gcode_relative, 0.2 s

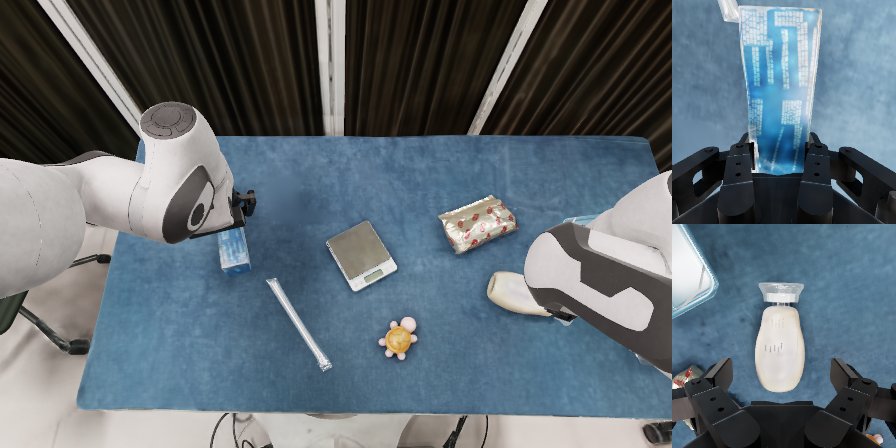R 372 -400 130, 0 1 -100, -93 36 0, 85. L 522 182 79, 1 1 -100, -25 97 1, 35. Camera 179 -34 851, 40 1 -92, -2 -100 -2

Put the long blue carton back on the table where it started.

T1 G91 G1 X0.0 Y0.0 Z0.0 A0.0 B0.0 C0.0 S85.0
T2 G91 G1 X-0.4 Y-0.1 Z-14.5 A0.2 B0.0 C-0.3 S0.4
